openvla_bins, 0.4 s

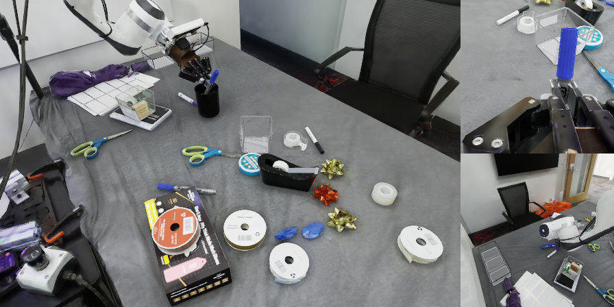R -68 -229 996, 67 74 -9, -64 51 -57, 13. Camera 629, -6 -74 -67

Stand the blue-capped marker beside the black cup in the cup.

128 128 128 129 129 129 1
